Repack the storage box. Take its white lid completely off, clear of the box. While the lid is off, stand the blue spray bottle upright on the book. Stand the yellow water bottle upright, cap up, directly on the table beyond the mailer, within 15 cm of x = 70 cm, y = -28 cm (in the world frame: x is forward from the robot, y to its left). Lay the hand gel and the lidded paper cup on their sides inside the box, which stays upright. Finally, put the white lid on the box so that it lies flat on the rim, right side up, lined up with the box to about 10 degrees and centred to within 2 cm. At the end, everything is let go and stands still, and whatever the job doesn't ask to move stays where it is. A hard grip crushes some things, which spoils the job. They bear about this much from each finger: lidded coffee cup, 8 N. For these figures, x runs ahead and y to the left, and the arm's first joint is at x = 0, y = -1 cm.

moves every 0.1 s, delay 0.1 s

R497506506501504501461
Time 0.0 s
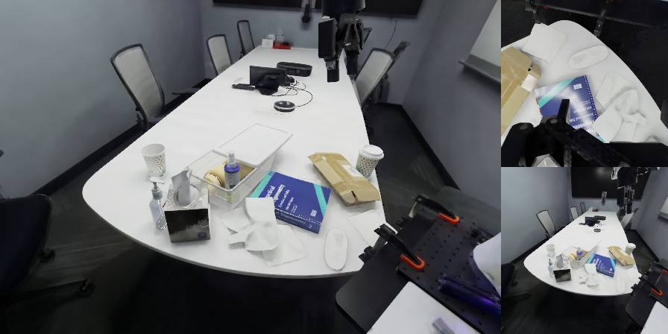C536 R549537376520596479433497425088e625438319

R494511512501508501461
R487527528503519503464
R481540541505528505474
R476551552505535506484
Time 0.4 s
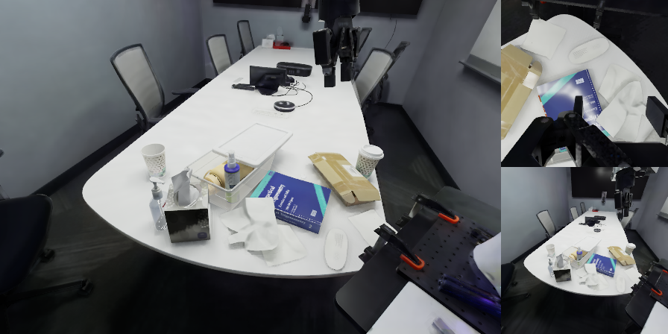C536 R546542382515597480424499434055e623439323

R473557555505539507494
R471559557505541507500
R469558558505541507500
R468557558505541507500
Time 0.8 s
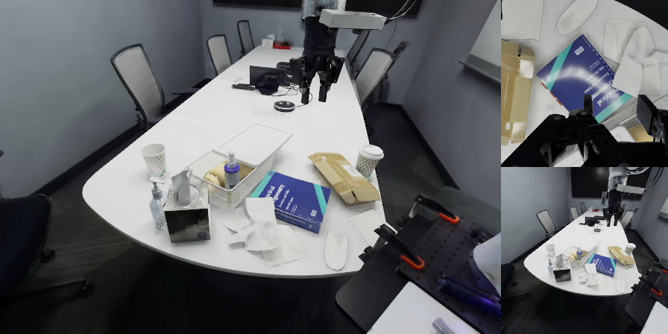C536 R539560399501599484405496468048e615442333

R467555560505542508500
R466555561505542508500
R467556562505542508500
R468554561505540507500
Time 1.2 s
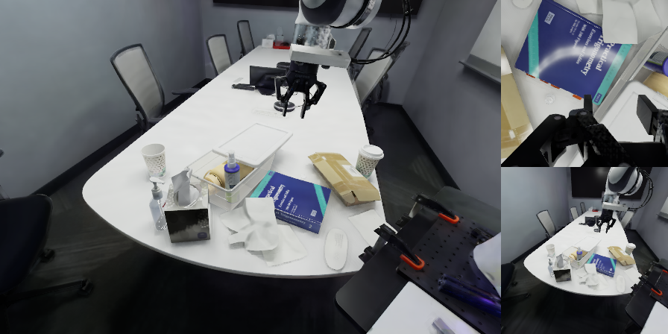C536 R531576417488599494401489508048e605449345

R468553559505539507500
R471546552505534506500
R473540545504529505500
R479528533503521504500
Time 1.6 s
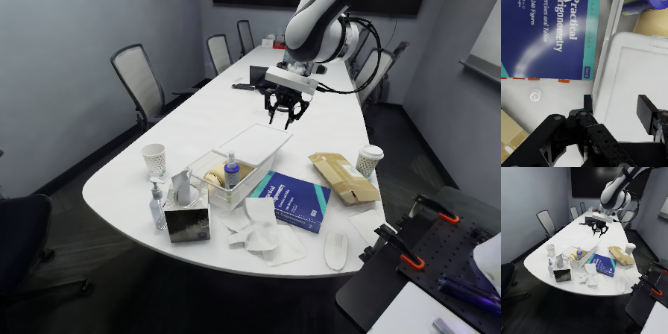C536 R524591432483598505411482541048e596458355

R483518525502516504500
R489509516501510503500
R493502510500506502500
R495499506500504501500
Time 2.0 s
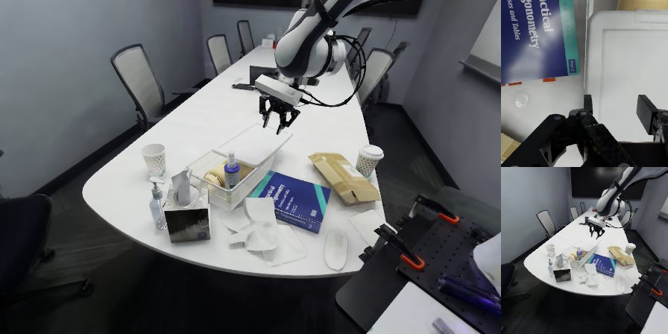C536 R521596437481598509416479550048e592463359

R496498504500503501500
R497499502
R497500501
R498500501
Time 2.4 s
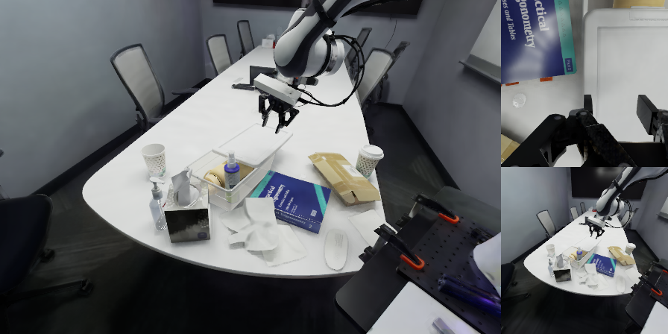C536 R520596438481598509417479552048e591464359

hold
hold
hold
hold
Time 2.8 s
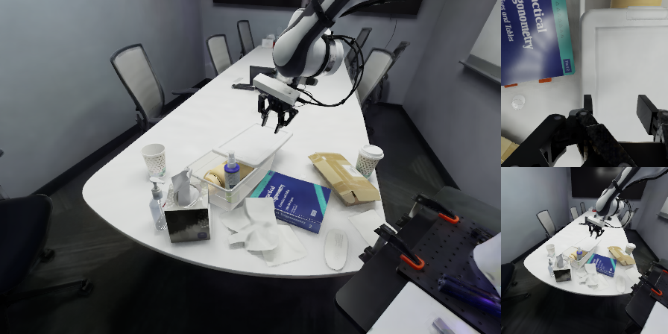C536 R520596438481598509418479553048e591465359

hold
R504507505
R508514509
R515529520500499500500
R521541529500497500500
R520548530500497501500
R516549528500497501500
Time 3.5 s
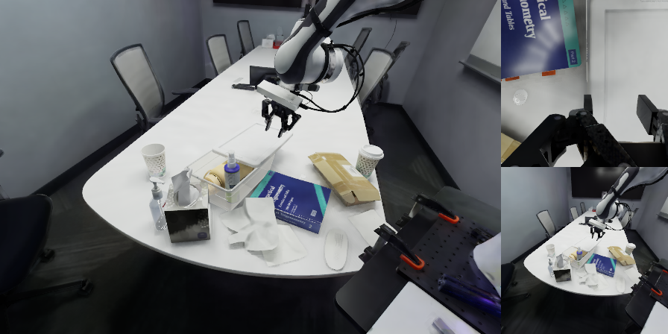C536 R526605444482598509418480553048e590469364

R506543518500497502500
R498537510500497502500
R493527504501497503500
R492519502501497503500
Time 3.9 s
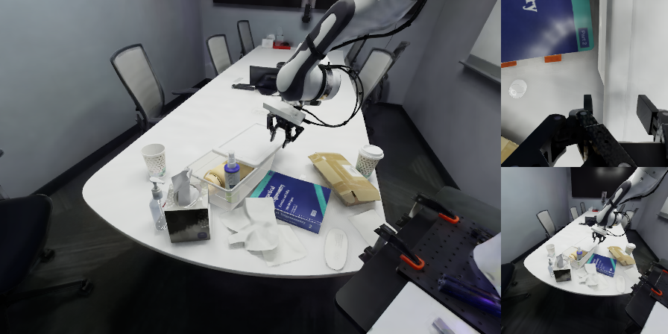C536 R530618448483598508417481553048e589478370

R493512501500498503500
R495507502500498502500
R496504502500498502500
R497504502500498502500
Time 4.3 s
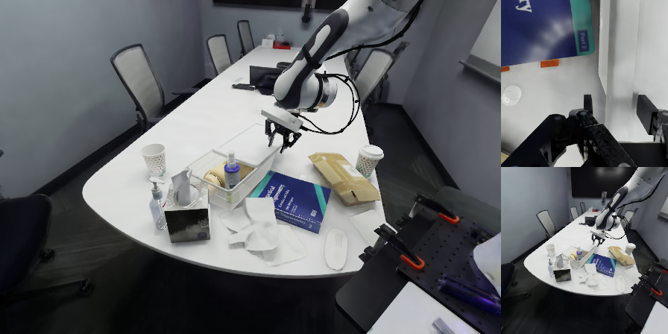C536 R528622448482598509417480553048e587481371

R498504501500498502500
R498505501500498502500
R498505501500498502500
R498504500500498502500
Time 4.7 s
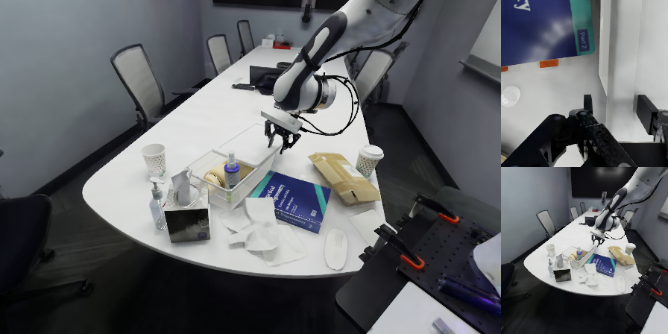C536 R528623448482598509417480553048e587482372

R498503500500498502500
R498503500500498502500
R498503500500498502500
R498503500500498502500
R498503499
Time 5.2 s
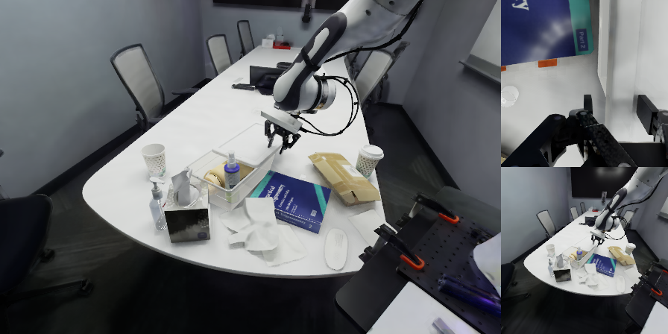C536 R528623449482598509417480552048e587482372

R499503499
R499503499
R499503498
R500503498
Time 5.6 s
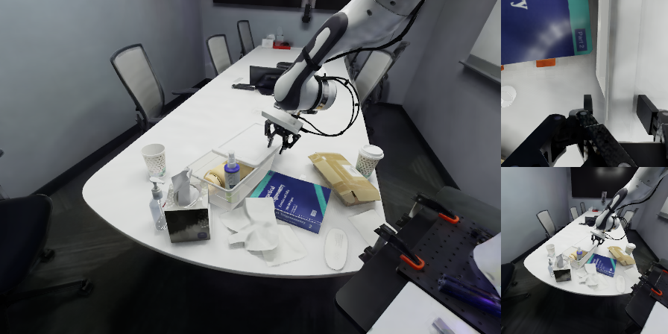C536 R528623449480598509417479551048e588482373

R500502498
R500502498500500500460
R500502498500500500460
R501503497500500499460
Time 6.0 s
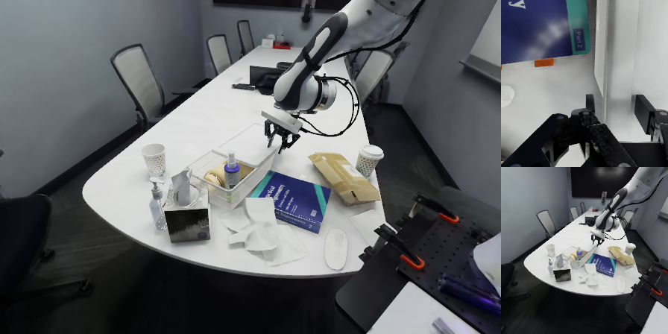C536 R527622450479597510417477551035e588482373

R504505495499499499465
R504506495499499499470
R504506495499499499470
R504506495499500499470
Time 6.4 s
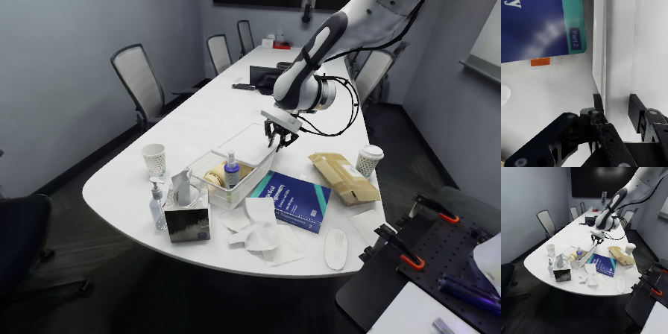C536 R527622450479597510417477551030e588482373

R504506495
R504506495
R504506495
R504506495
R504506495
R504506495
R504506495
R504506495
R504500495
R504495495
R503483495
R502470496
R502466496
R503462495
R504468494
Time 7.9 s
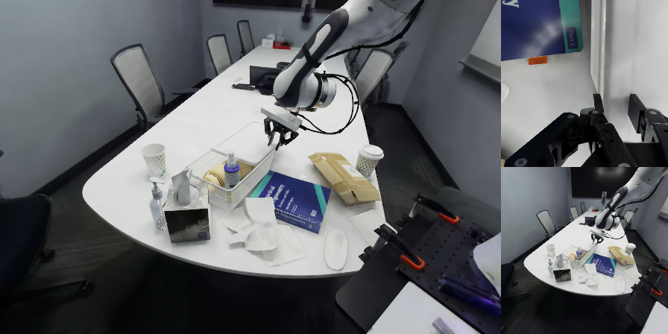C536 R526620451478597510417476550030e589481373

R506476491498500497490
R508483490498500497490
R509486490498500497490
R509487491498500497490
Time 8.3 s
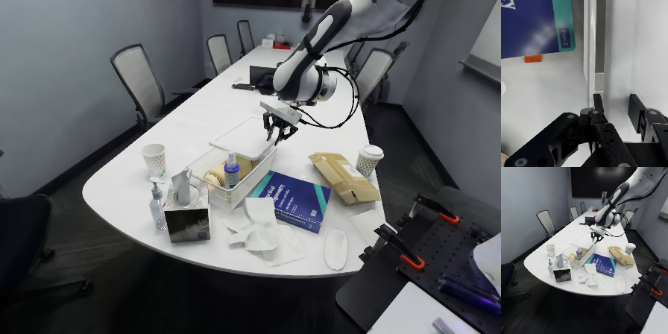C536 R525616451478597510417476550030e589478371

R509486492498501497490
R508487493
R505489495
R503494497
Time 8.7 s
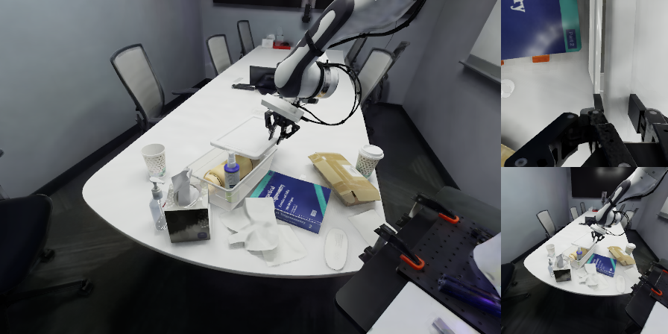C536 R527613449480598509417478550030e590477370

R502499499
R501502500
R500504502
R499503502
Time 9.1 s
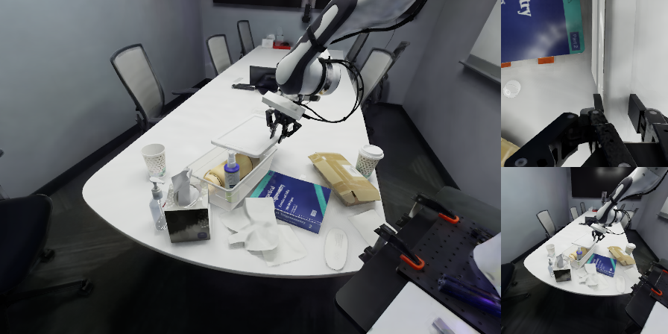C536 R528612448480598508417479552030e590475369

R499502503
R499502503
R498502503
R498502503
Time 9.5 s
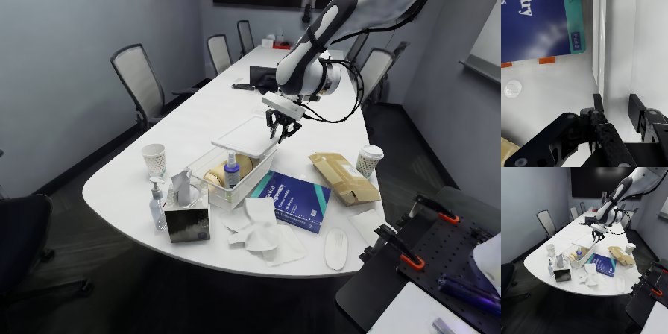C536 R528612448481598508417479551030e590475369

R498502503
R498502503
R498502503
R498502503
R498501503
R499501502
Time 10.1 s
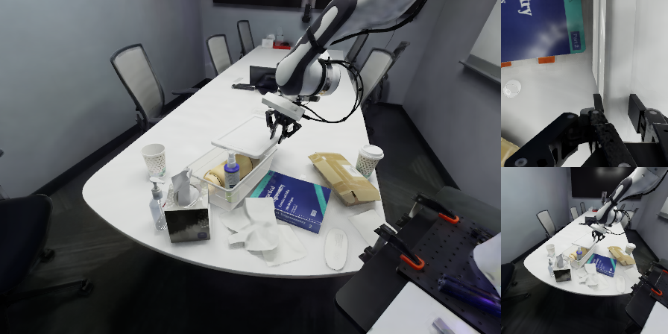C536 R527612448481598508417479551030e590475369

hold
hold
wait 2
R507499505
R513500509500502500490
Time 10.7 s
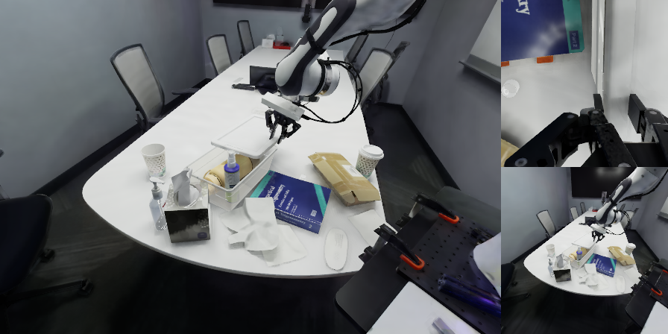C536 R527613449481598508417479551030e590476370

R530500522500505500490
R545500532500507500490
R560500543500509500490
R568501548500510501490
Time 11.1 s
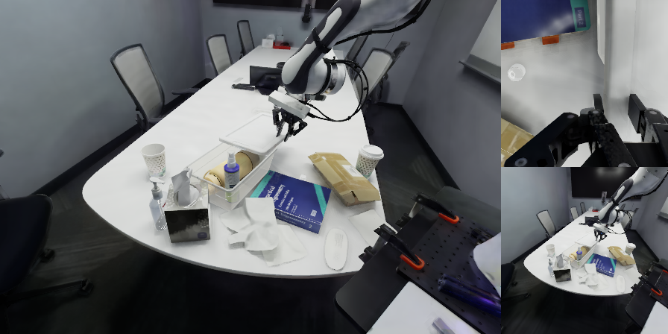C536 R539613457482598510421479557030e594476372

R571501550500511501490
R570502549499511502490
R567503548498511502490
R564503547498511502490
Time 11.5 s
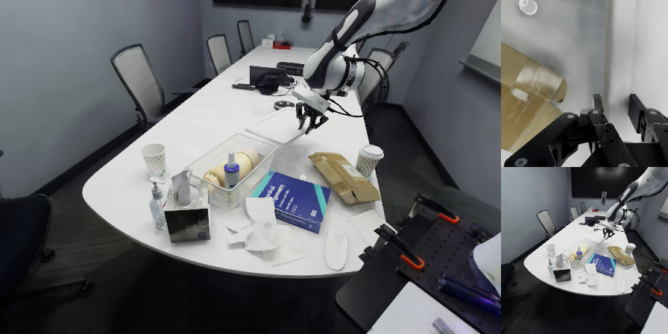C536 R564613474485598514429479567030e602478378

R560510546498510502490
R557516545498510502490
R553528543499510502490
R550537543499509502490
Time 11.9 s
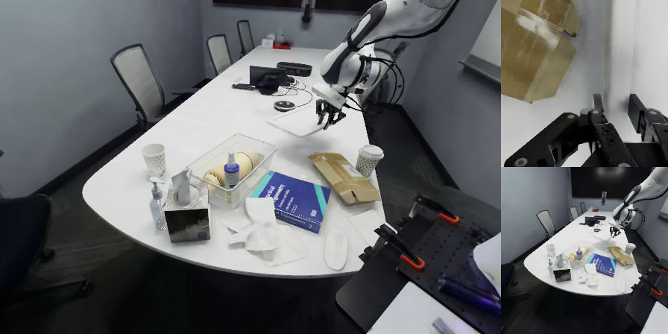C536 R585616488487598516438479576030e609485385

R548546542499509502490
R546550543500509502490
R541551541500508502490
R535550538500508502490
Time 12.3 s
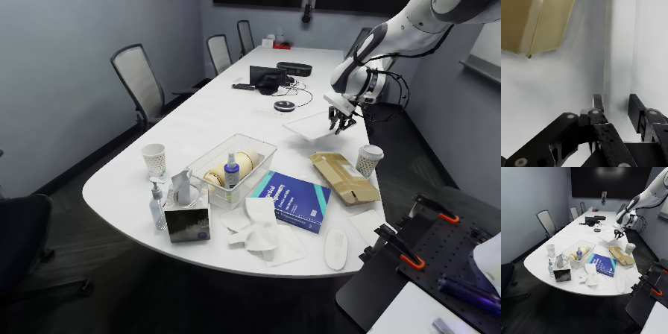C536 R603629499490598518446480582030e615499391

R519547528500505502490
R506544520500503502490
R495536512500502503490
R491529508500501503490
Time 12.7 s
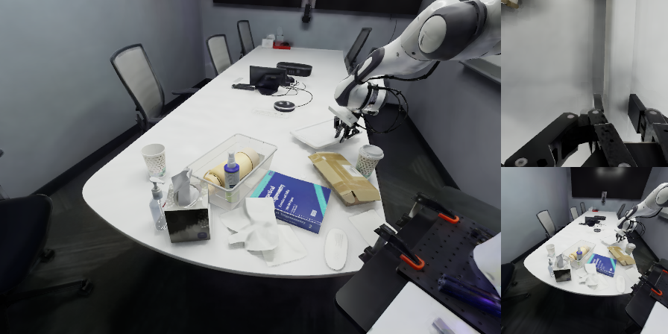C536 R611642505492598519449479584030e618514394

R491519506499501503490
R492512505
R494507504
R495505502
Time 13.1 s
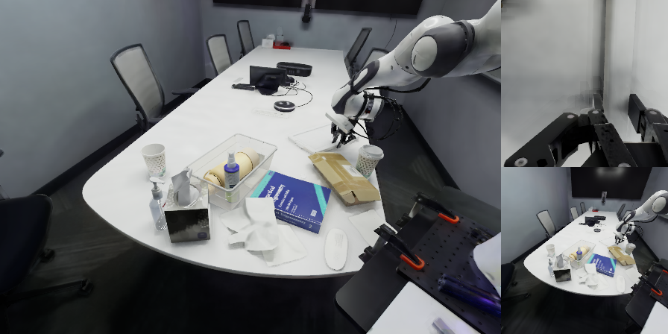C536 R609648506491598519450479584030e618521395

R496503501
R496502500
R496501499499500502518
R496501498499500502518
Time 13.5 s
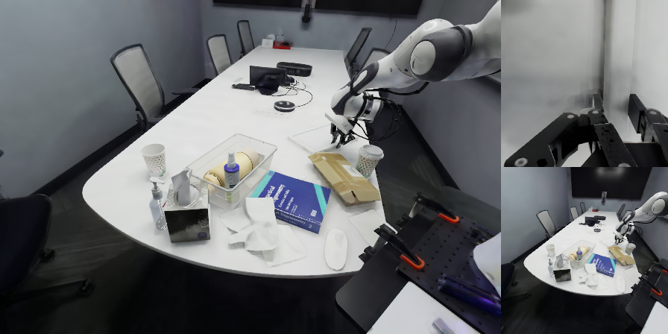C536 R609648507491598520450479584030e618523395

R496501498498500502518
R496501498498500502510
R496501498
R497501498
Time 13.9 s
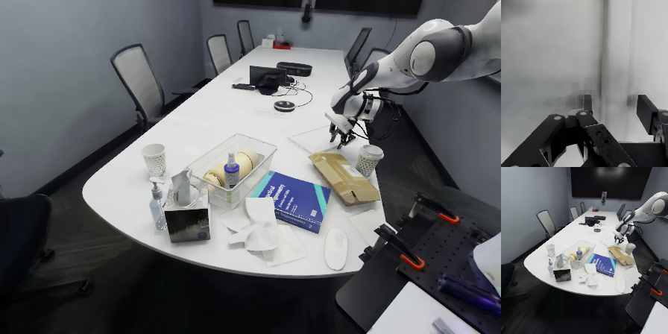C536 R609648507490598519451479584048e618523395

R498501499
hold
hold
hold
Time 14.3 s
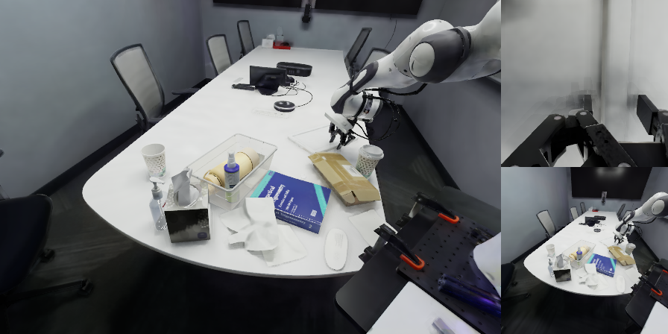C536 R608649506489598518450479584048e618523395

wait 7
R500493499
R500485499
R497467497500500500512
R493449493500499500512
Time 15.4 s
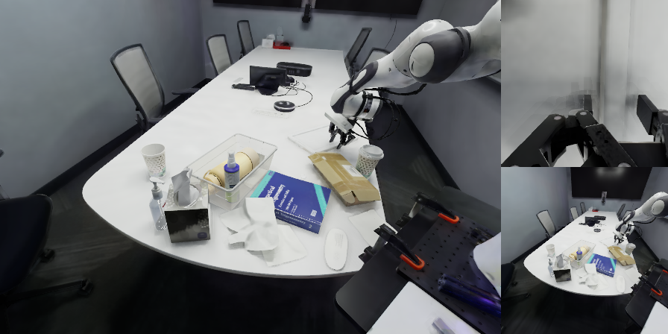C536 R608647507490598519450478584052e617520394

R475439474499495500509
R459435456499491500500
R445435439498487500500
R437437429499485500500
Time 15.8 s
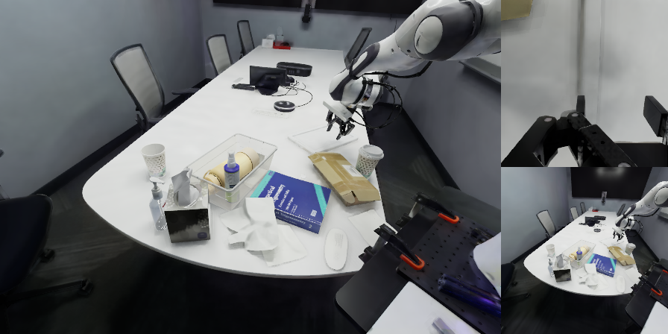C536 R598631504488598519444478580061e613506392

R435438423499485500500
R437438421499484500500
R440438422500484500500
R442438424500484500500
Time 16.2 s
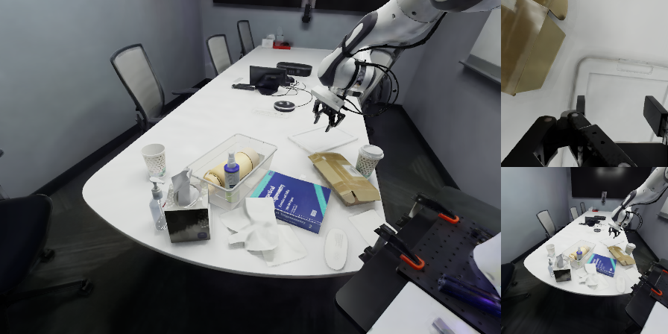C536 R576615487485598515432479571061e605485383

R442442425501484499500
R442446426501485498500
R441455425500487496500
R439462425499490495500
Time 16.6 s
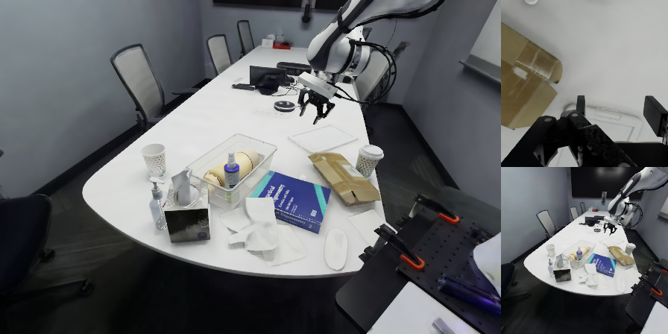C536 R555599469482598512423478559061e600471371

R438473424498493494500
R438480425497495493500
R438486427497497492500
R438489430497498492500
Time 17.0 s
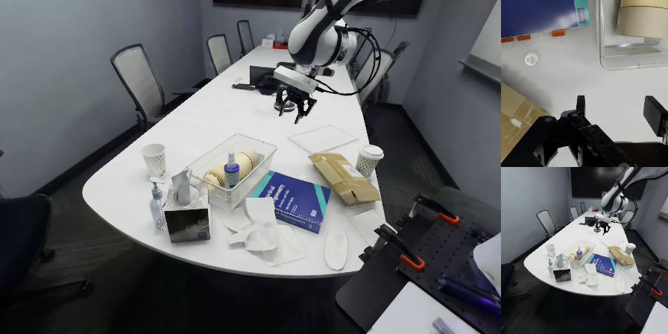C536 R532593448485599507418484554061e593464360

R437490432498498492500
R436489436498498492500
R436489440498498492500
R435490444499499492500
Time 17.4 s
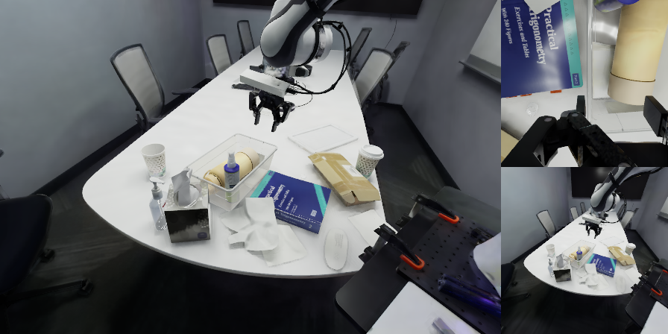C536 R512591428490600503415490553061e586463353

R443493455500499492500
R450497463500499493500
R465500478501500494500
R476502489501500495500
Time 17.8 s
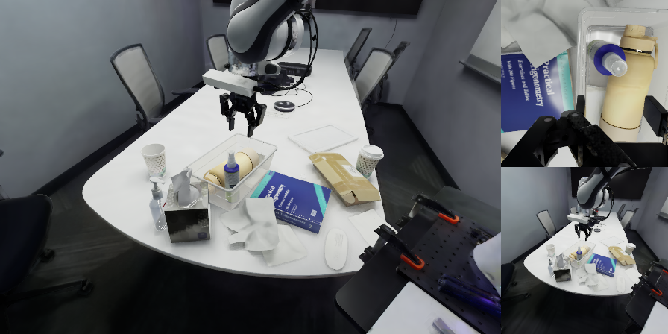C536 R493588410496600499414498551061e579466347

R488502499502500496500
R495502503502501497500
R499501504503501498500
R501501504503501498500
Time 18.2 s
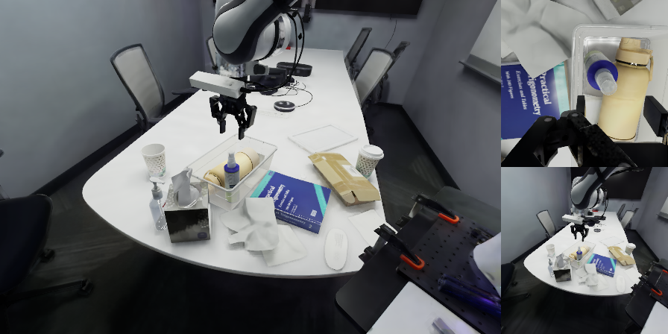C536 R489588409498600498414499551061e576468346

R501500503503500498500
R501500503503500498500
hold
hold
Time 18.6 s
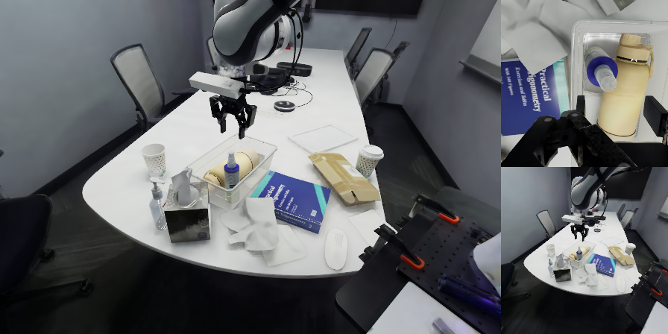C536 R490588410500600501414499551061e576468346

hold
hold
hold
hold
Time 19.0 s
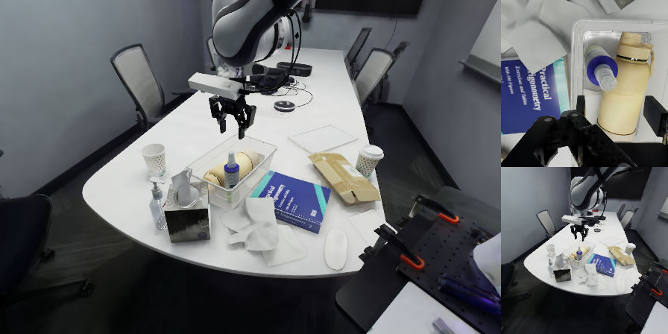C536 R490588409500600501414500551061e576468346

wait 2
R500508500
R500516499
R499533499
R498546499
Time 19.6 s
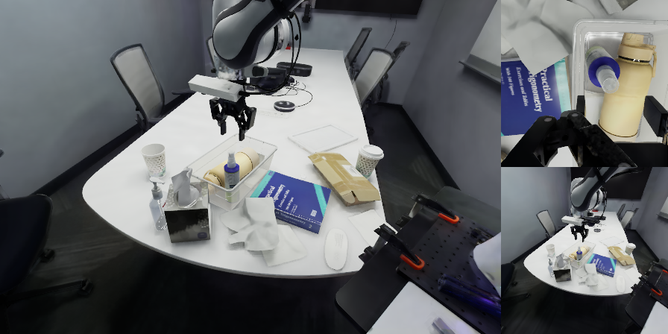C536 R490591409501600500414501551061e575470347

R496552500
R496553501
R495542502
R494530503
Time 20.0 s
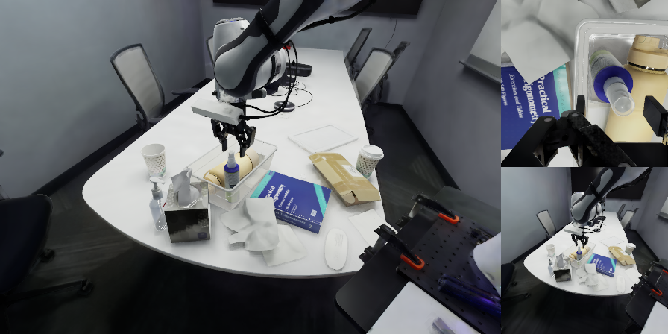C536 R491607408502600500414502550061e571476349

R493519503500501503500
R493511503500501503500
R494506502500501503500
R494503502500501503500
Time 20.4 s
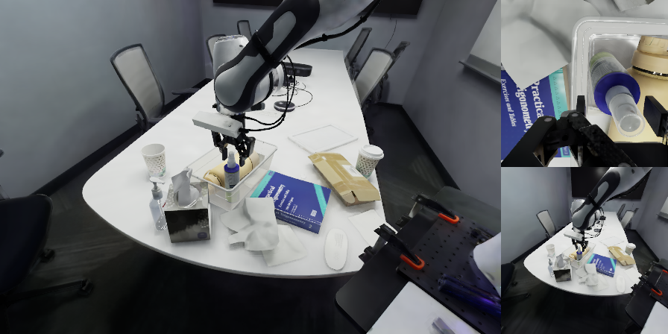C536 R491612409502600500414502550061e569480350

R495501501500501503500
R495500501500501503500
R495500501500501503460
R496501500500501503460
